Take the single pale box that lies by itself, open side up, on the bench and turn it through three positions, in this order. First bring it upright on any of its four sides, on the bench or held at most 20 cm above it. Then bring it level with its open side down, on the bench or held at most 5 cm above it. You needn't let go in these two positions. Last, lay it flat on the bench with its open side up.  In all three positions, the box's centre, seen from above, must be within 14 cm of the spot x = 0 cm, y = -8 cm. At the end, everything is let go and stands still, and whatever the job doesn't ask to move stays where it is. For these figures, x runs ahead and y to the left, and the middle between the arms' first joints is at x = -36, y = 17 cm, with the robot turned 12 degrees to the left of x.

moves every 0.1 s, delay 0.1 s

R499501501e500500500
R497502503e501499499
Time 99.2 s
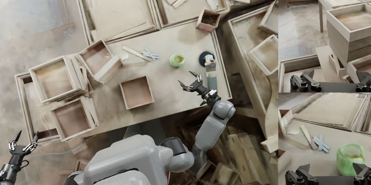C588 R567765287447556564577501564090e574748159 L352727211504558581600501495089e402697079

R493504505501500498500e502497497
R489507507501500497500e503495495
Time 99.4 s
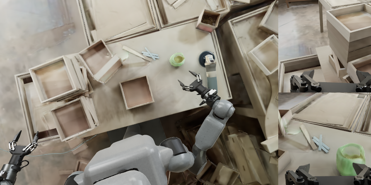C588 R567766289448556564578499563090e574747159 L352727211504558581600501495089e402697079

R483508509501500497500e504494493
R479510510502500497500e506492492
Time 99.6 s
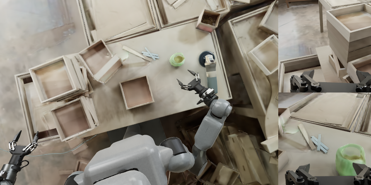C588 R565767290450557565578498562090e575747158 L352727211504558581600501495089e402697079

R475511509502500497500e506491491
R472513507502501497500e507490490
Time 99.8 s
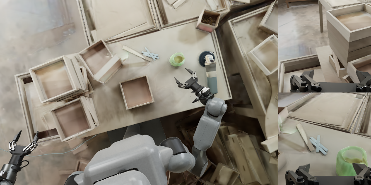C588 R561769293452557567579495562090e576745156 L352727211504558581600501495089e402697079

R468512506502501498500e508489490
R464513502501501498500e508488490
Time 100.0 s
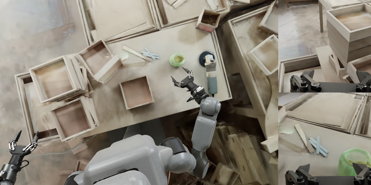C588 R556771295454556569580492560090e577743154 L352727211504558581600501495089e402697079

R463513500502501499500e509487490
R461512497502502500500e509486489
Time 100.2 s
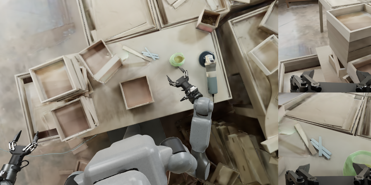C588 R548774296457555571581489558090e579740152 L352727211504558581600501495089e402697079

R461513492500503500500e509485490
R460511488500503501500e509485490
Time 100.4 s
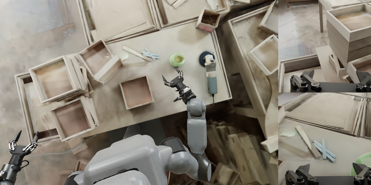C588 R543776296459555573583488555090e580738150 L352727211504558581600501495089e402697079

R462510484500504502500e509484490
R465510480499505502500e509484490
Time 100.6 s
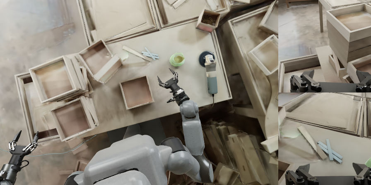C588 R534778293462554575585489551090e583734147 L352727211504558581600501495089e402697079

R467509476498505502500e508484491
R471508474497505503500e508484491
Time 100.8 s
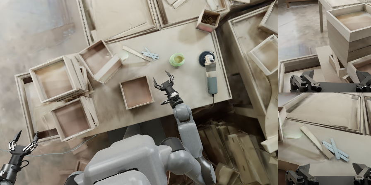C588 R530780290465554577587490548090e584732146 L352727211504558581600501495089e402697079

R475507472496506503500e508484492
R479507471496507503500e507485493
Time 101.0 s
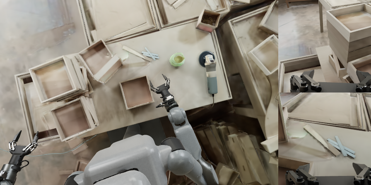C588 R524782284469555577591493542090e586728144 L352727211504558581600501495089e402697079

R481506470495507503500e507486493
R486506470494507502500e506487495
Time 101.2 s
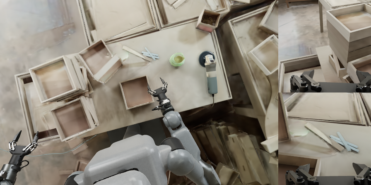C588 R521783279473557578593496536090e587725142 L352727211504558581600501495089e402697079

R489504472495506502500e506488495
R491504474495505502500e505489496
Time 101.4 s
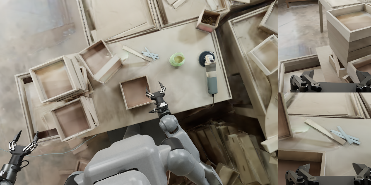C588 R520784273476559577595498531090e588723141 L352727211504558581600501495089e402697079

R494504477495504501500e504491497
R495502481496504500500e503493498
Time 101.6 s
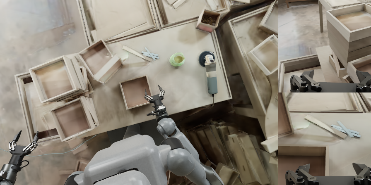C588 R519784270478561576596499529090e589721141 L352727211504558581600501495089e402697079

R497502486497503500500e502495498
R496501491e502496499
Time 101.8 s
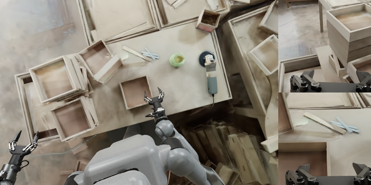C588 R518785266480563575597499526090e589720140 L352727211504558581600501495089e402697079

R499500496e501498500
hold
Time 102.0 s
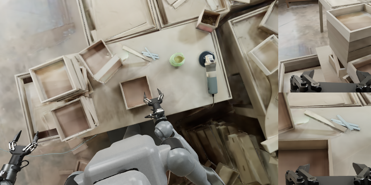C588 R518785265481564574597500525090e589719140 L352727211504558581600501495089e402697079

hold
hold
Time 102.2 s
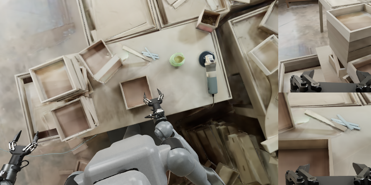C588 R518785265480564574597500525090e589719140 L352727211504558581600501495089e402697079

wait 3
R500506505500500501460
R499512510500501501460
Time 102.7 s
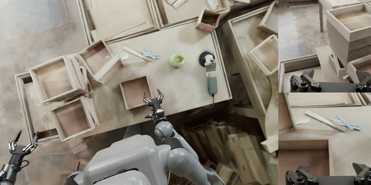C588 R518785265480564574597500526085e589719140 L352727211504558581600501495089e402697079

R500521511500501500460
R499526509499500500470
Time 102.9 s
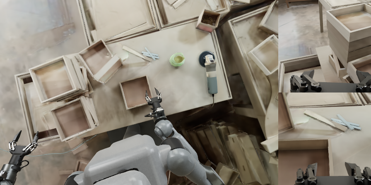C588 R518789267480563575597501525049e588723142 L352727211504558581600501495089e402697079

R499525506499500500482
R498521506500500500492
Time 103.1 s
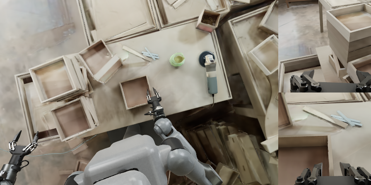C588 R517794269480564574597501525032e588725143 L352727211504558581600501495089e402697079

R498516503
R499512502
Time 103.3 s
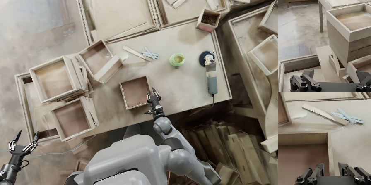C588 R517797269480564574597501525031e587727144 L352727211504558581600501495089e402697079

R500506502500500500469e493505498
R500503501500500500469e494503497
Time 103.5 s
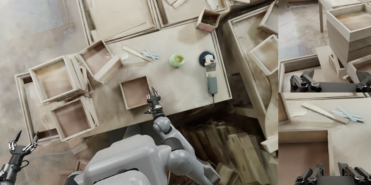C588 R517798270480564574597501525025e587728145 L352727211504558581600501495089e402697079

R501501500500501500481
R500501500500501500493
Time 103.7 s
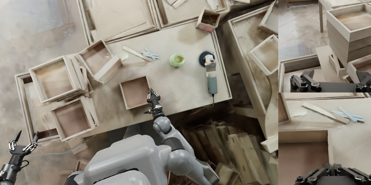C588 R517799270480564575597501525008e586728144 L352727211504558581600501495089e402697079

R500502500499501500493
R500502500499500500493
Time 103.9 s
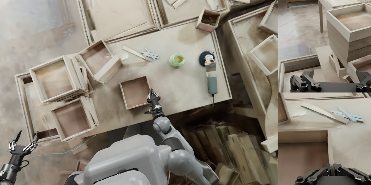C588 R517799270481564575597500525008e585728144 L352727211504558581600501495089e402697079

R502493502500497498493
R503484503501495495493
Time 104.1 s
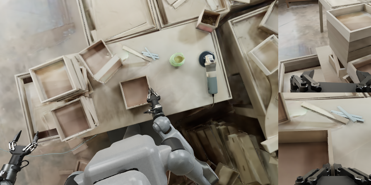C588 R517798270480564574597500525008e586728144 L352727211504558581600501495089e402697079

R506468509504490491493
R507454514506486488493
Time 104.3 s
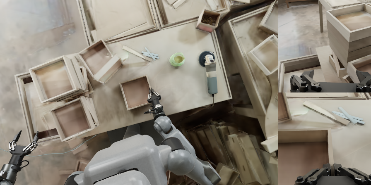C588 R518795270480565573595495530008e589726146 L352727211504558581600501495089e402697079

R508454517508483487493
R507461516509481487493
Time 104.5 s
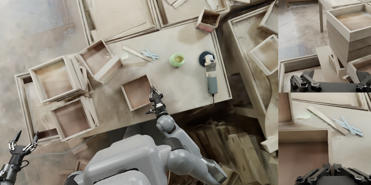C588 R520787273478564574591486540008e595722150 L352727211504558581600501495089e402697079

R509470513509480486493e547453540
R507473512509480487493e543447539
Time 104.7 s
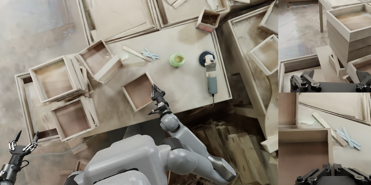C588 R522780276474562574583475550008e604715157 L352727211504558581600501495089e402697079

R505476508509479488493
R506476507510480488493
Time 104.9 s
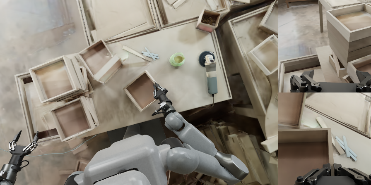C588 R523775279468559574573465559008e611705163 L352727211504558581600501495089e402697079

R509479504511481488493
R509480502512481490493
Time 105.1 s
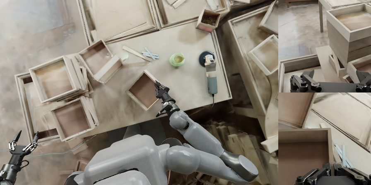C588 R524770280462556574560455566008e615695166 L352727211504558581600501495089e402697079

R512482499512483490493
R515483497513484490493
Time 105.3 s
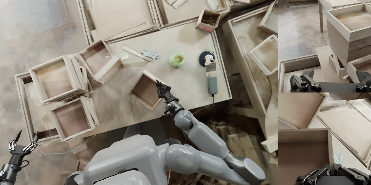C588 R525764281453551572544442569008e616686164 L352727211504558581600501495089e402697079

R516482494515486491493
R518483492516487491493
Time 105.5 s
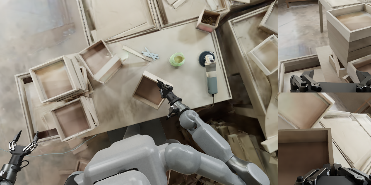C588 R527761280448547572535435567008e615681162 L352727211504558581600501495089e402697079

R519484489517489492493
R521484487519491493493
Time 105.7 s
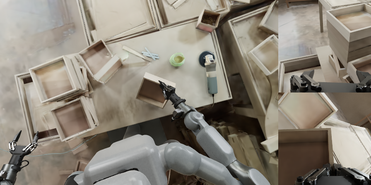C588 R529757278443541572524425562008e613677157 L352727211504558581600501495089e402697079

R521487483520495493493
R521489481521498494493
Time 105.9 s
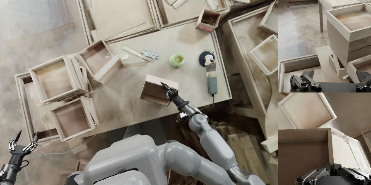C588 R533752274440531574513413547008e609675150 L352727211504558581600501495089e402697079

R517492479521501495493
R516495479522503495493
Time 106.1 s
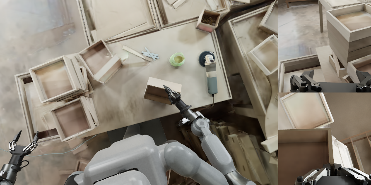C588 R536750269440522577508406533008e605677143 L352727211504558581600501495089e402697079

R511503481520504496493
R508511484517505497493
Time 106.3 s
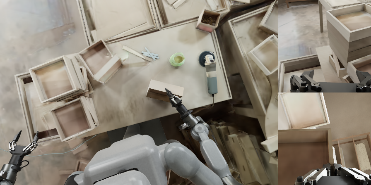C588 R538750265441514579506402521008e601680138 L352727211504558581600501495089e402697079

R503513488514504498493
R501512491512503498493
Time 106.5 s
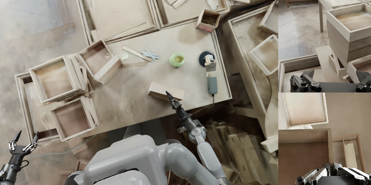C588 R539753262443506582503401510008e598686135 L352727211504558581600501495089e402697079

R500508496508501499493
R500506500503501500493
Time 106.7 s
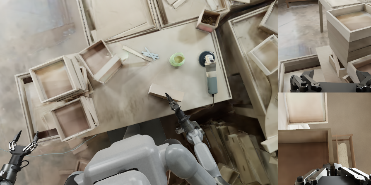C588 R539755260444501583501400503008e596691133 L352727211504558581600501495089e402697079

hold
hold
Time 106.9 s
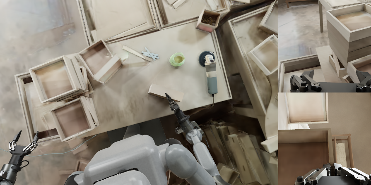C588 R539756260444500583502400501008e595693133 L352727211504558581600501495089e402697079

R501498501
R501498501
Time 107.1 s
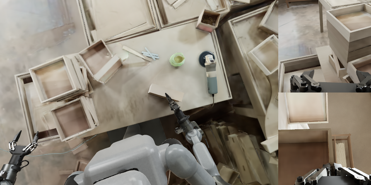C588 R539756260444500583502400501008e595693133 L352727211504558581600501495089e402697079

hold
R500499500501500500518
R500499500501500500518
R500499500500500500515
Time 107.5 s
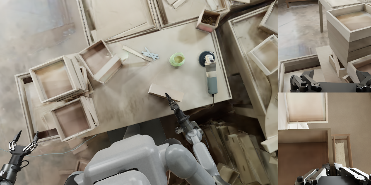C588 R539756260445499583502400500021e595693133 L352727211504558581600501495089e402697079

hold
hold
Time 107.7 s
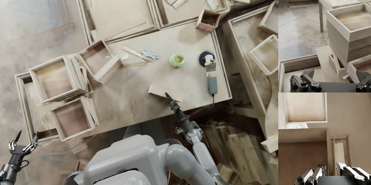C588 R539756260445499583502400500025e595693133 L352727211504558581600501495089e402697079

hold
hold
R500501499497500501540
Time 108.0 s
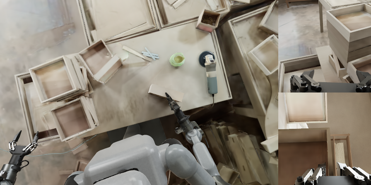C588 R539756260445499583502400500025e595693133 L352727211504558581600501495089e402697079

R500500499493500502540
R499499498488499504540
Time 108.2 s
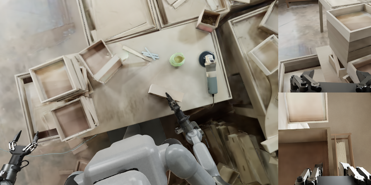C588 R539756260445503584503400505055e596690133 L352727211504558581600501495089e402697079

R498498497484499505530
R498497497480499505518
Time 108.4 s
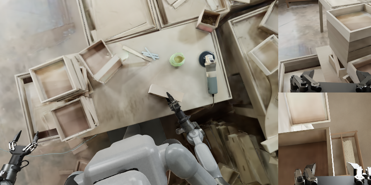C588 R539757260445508583506401514072e597686134 L352727211504558581600501495089e402697079

R498496497477499506508
R497496497476498507500
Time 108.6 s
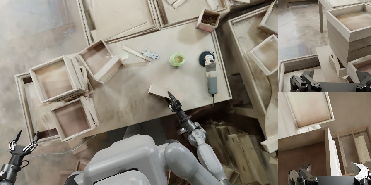C588 R540756260445519581511405530084e599678135 L352727211504558581600501495089e402697079

R497497497476498507500
R497498498476498506500
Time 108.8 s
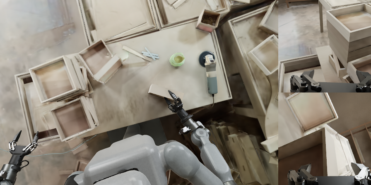C588 R540756260443532576518415550084e602666141 L352727211504558581600501495089e402697079

R497499499475498506500
R497500499475497507500
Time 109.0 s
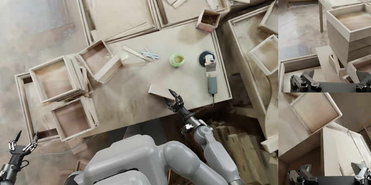C588 R540756260442540571522424561084e604659146 L352727211504558581600501495089e402697079

R497501499476497507500
R498503500476498506500
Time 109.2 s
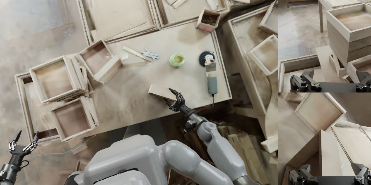C588 R540756260438549562526438574084e607651154 L352727211504558581600501495089e402697079

R499504501476498506500
R500507502476498506500
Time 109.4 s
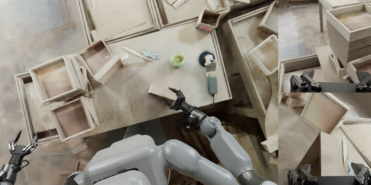C588 R539756260435555552529455584084e608645162 L352727211504558581600501495089e402697079

R501508503476498506500
R501508503480498505500
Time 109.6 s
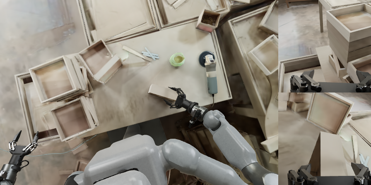C588 R539758259431561538531478593084e611643172 L352727211504558581600501495089e402697079

R501508503483499504500
R501507502487499504500
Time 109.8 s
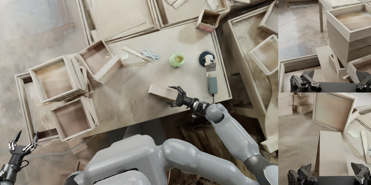C588 R539759260429563531531488594084e612643177 L352727211504558581600501495089e402697079

R501505503491499503500
R501504502495500501500
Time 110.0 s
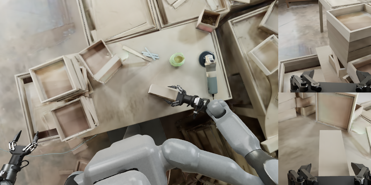C588 R539760260427564525530497595084e613644181 L352727211504558581600501495089e402697079

R500502502
hold
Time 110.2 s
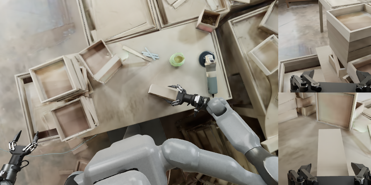C588 R539761260427564524530499595084e614645182 L352727211504558581600501495089e402697079

hold
hold
R501501501500500500460
